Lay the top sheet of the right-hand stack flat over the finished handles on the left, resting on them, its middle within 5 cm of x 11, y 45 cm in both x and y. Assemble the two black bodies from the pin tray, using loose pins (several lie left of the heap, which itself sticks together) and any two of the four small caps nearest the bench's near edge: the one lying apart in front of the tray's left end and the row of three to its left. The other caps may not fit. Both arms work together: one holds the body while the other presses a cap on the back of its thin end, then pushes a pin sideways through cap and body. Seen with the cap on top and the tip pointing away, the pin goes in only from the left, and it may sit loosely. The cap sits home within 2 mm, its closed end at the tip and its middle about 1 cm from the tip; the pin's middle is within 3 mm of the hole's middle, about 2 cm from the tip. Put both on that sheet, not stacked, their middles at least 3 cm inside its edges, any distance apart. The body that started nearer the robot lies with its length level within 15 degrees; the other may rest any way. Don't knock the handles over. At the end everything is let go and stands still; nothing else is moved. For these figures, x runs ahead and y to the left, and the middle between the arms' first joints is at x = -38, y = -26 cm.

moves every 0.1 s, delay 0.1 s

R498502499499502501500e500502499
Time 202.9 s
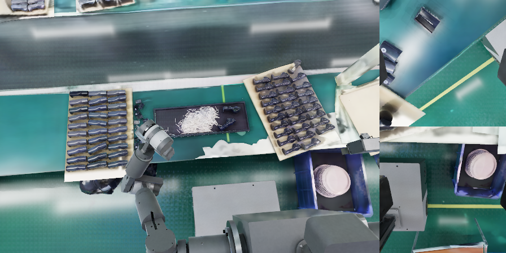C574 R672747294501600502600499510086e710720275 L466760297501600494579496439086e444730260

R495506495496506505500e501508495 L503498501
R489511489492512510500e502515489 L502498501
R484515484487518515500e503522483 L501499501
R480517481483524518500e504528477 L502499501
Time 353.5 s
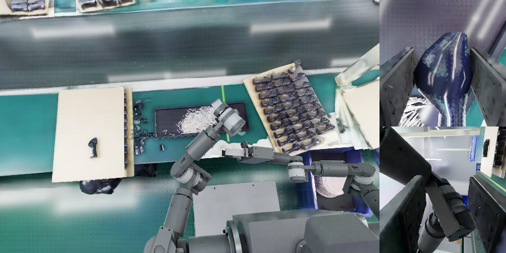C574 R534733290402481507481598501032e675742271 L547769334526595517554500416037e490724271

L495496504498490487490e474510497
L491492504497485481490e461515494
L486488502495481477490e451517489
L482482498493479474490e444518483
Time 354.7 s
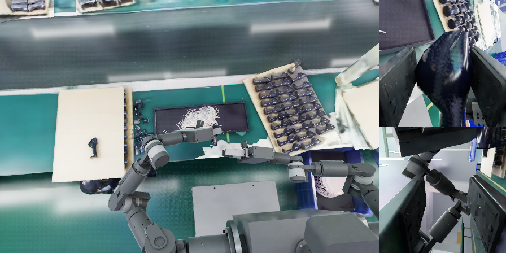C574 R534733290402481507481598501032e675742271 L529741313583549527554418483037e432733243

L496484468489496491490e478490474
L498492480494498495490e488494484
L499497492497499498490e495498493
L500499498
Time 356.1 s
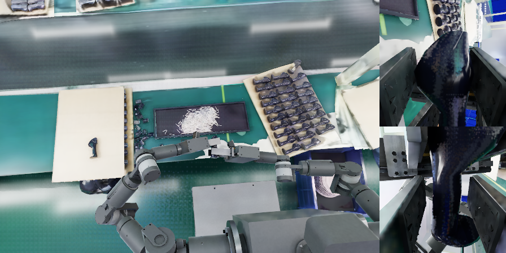C574 R520731291402481507481598501032e662741272 L527735302587543525545411498037e423730233

hold
R500500500500500500469
R500500500500500500469
R500500500501500500484
R500500500501500500484
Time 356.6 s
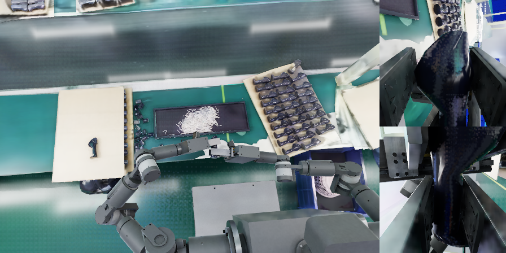C574 R520731291402481507481598499017e662741272 L527735302587543525545411497037e423730233

R500500500500500500484
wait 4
L500500500500500500514
L500500500500500500513
L500500500501500500505
hold
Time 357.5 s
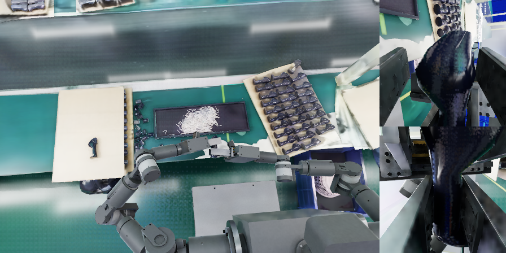C574 R520731291402481507481598501017e662741272 L527735301587543525545411498050e423730233

hold
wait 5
L490496498e496497495
L474488493e488492486
L472486490e487490484
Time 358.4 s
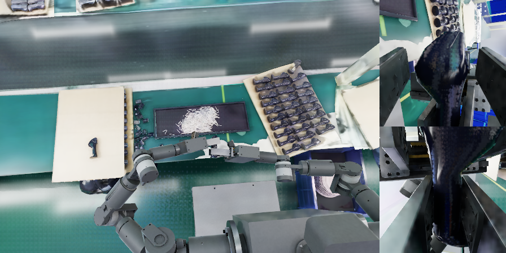C574 R520731291402481507481598501017e662741272 L524733301587542526544410497050e422729232

L486493495e493495492
L497499499
hold
hold
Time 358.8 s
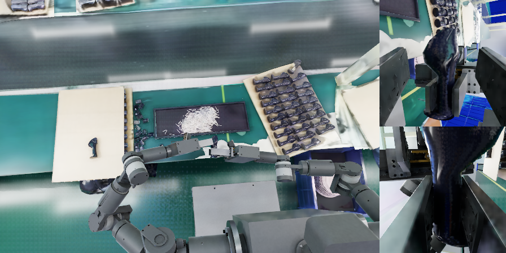C574 R520731291402481507481598501017e662741272 L518730299587542526544410497050e419727228

hold
L495503504500499502500e500500501
L482512514499497507500e502500504
L465523525498493512500e503501508
L448531534496489517500e505501510
L432536536493487520500e506501514
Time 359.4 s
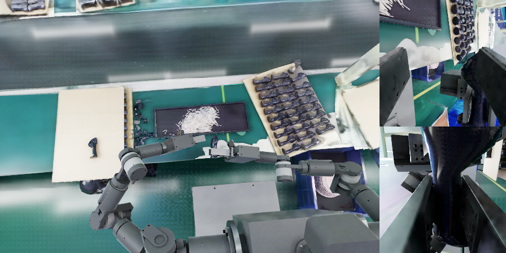C574 R520731291402481507481598501017e662741272 L508738306578554530556417504050e420727230

L420536534490484521500e507500515
L415535526488481521500e507500516
L415531514486481519500e507500515
L422526503485482516500e507499514
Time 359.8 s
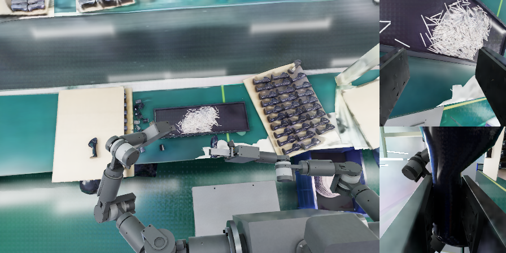C574 R520731291402481507481598501017e662741272 L474754319549580535574441532050e423727236

L435519496486484513500e506499513
L452513493489487510500e505498510
L472507494493492506500e503499506
L490502497497497502500e501499503
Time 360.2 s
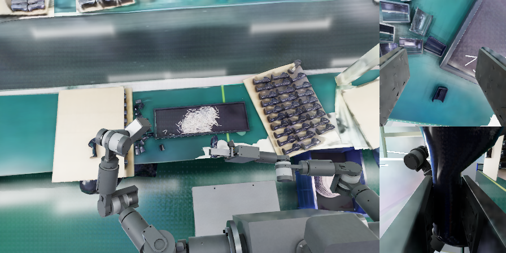C574 R520731291402481507481598501017e662741272 L449762317526593527574462556050e425727241

hold
hold
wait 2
L502509496496502503500e504501505
L505527486487506513500e516504518
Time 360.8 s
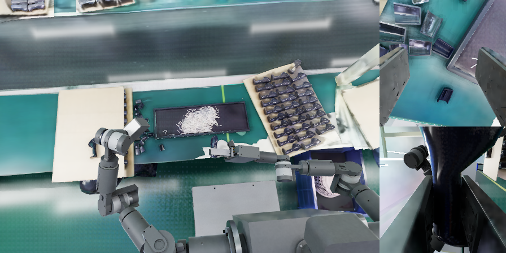C574 R520731291402481507481598501017e662741272 L447762317525594525573465558050e427727243

L506539474477511524500e531506532
L503532469473514532500e542505539
L500511473476514536500e546503538
L499493481483512533500e543501530
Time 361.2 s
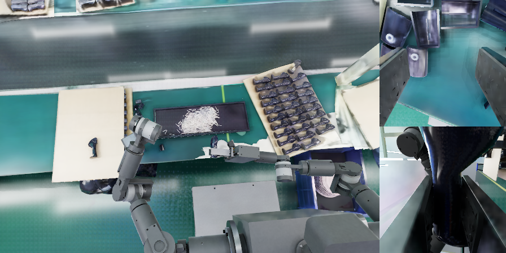C574 R520731291402481507481598501017e662741272 L448775306488599492586514549050e439729254

L500488491490507522500e529500518
L501493497496502508500e512499507
L501498500
hold
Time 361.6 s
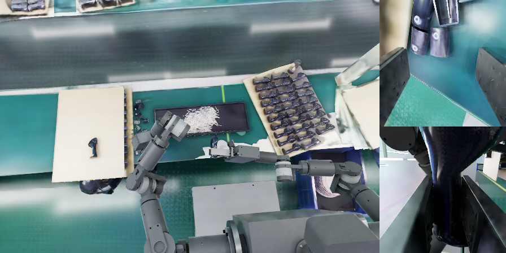C574 R520731291402481507481598501017e662741272 L448772302462591482583542537050e450729262

hold
hold
L495501497500500500493
L492502495500500500493
L491502494500499500500
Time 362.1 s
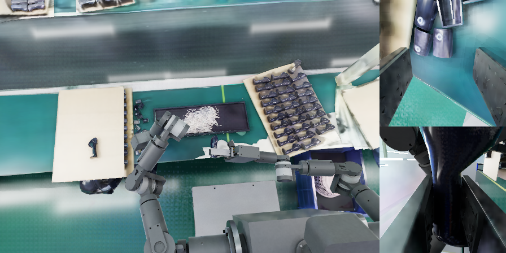C574 R520731291402481507481598501017e662741272 L447772302462591482583542538045e449729261

L493502495
L493502495500499500493
L493502495500499500493e489496495
L494501496500499500495e488494496
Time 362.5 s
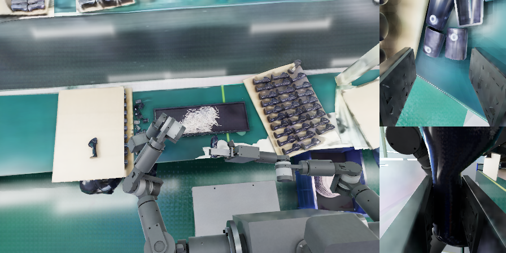C574 R520731291402481507481598501017e662741272 L444772300462591482582542539039e446729259

L495501497
L495501497
L496501497
L497501498
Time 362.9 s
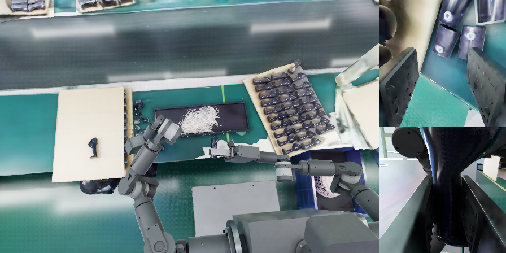C574 R520731291402481507481598501017e662741272 L441773298462591481581542540036e443728257

L497501498500499500493
L497501498500499500493e492495498
L498501498e492493498
L497500499
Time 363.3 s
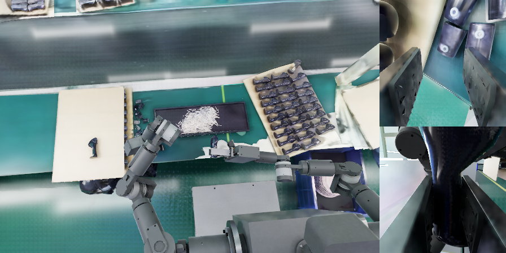C574 R520731291402481507481598501017e662741272 L440774297462591480581542540030e441728256

L497500499
L498501499
L498501499
L498500499
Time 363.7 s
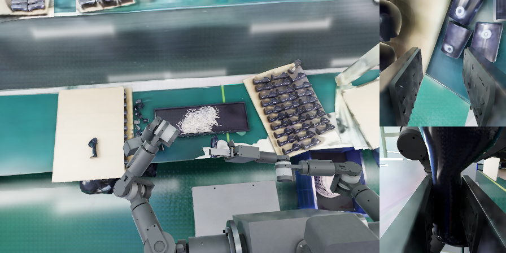C574 R520731291402481507481598501017e662741272 L439774296462591481581542540029e439727256

L498500498500499500500
L498501498e493494498
L498501499e492493498
L498500499
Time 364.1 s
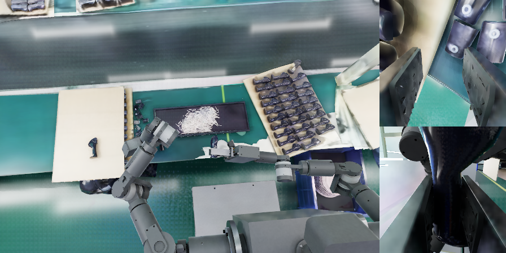C574 R520731291402481507481598501017e662741272 L438774295463591480581542540029e438726255

L499500499
L498501499
L498501499
hold
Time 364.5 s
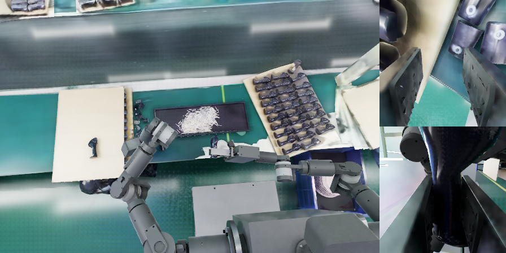C574 R520731291402481507481598501017e662741272 L438774295462591480581542541029e437725255

hold
Le496496500
Le496496500
hold
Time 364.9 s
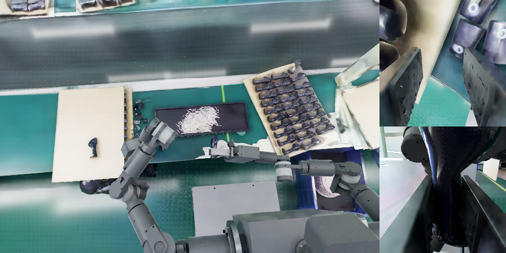C574 R520731291402481507481598501017e662741272 L437774295462591480581543540029e436725254

hold
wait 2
L501502500
L501504501
L502505501
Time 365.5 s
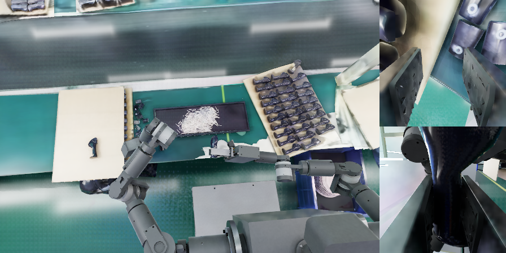C574 R520731291402481507481598501017e662741272 L437775295463591480581542541029e436725254

L502506501
L501503501
hold
L503501501
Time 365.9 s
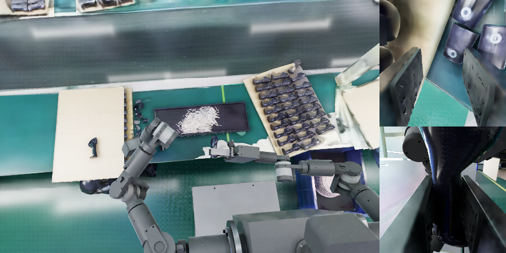C574 R520731291402481507481598501017e662741272 L438776296463591481581542541029e436725255

L505501502
L505501503
L506501503
L504500502
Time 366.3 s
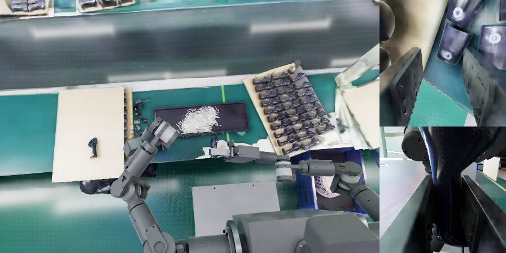C574 R520731291402481507481598501017e662741272 L439776297462591481581542541029e437725256

L503500502e498495502
L504500502e499494503
L504500502
L504500502
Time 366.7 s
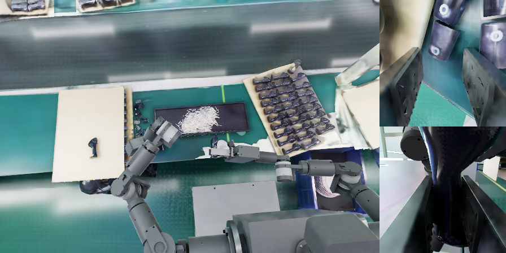C574 R520731291402481507481598501017e662741272 L441777297462591480581542541029e438724257

L504500502
L504500502
L503500501
L502494501
